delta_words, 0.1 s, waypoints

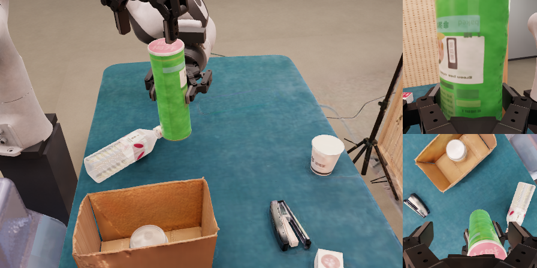R -87 241 545, 5 100 -4, -86 6 51, 85. L -64 405 619, -20 1 -98, -98 5 20, 63. Camera 660, 0 63 77, 100 1 0

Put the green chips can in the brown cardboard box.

R right 1 up 5 away 42 tipaway 2 cw 8 tipleft 2 open 1 L left 17 up 15 near 3 cw 1 tipleft 3 close 39
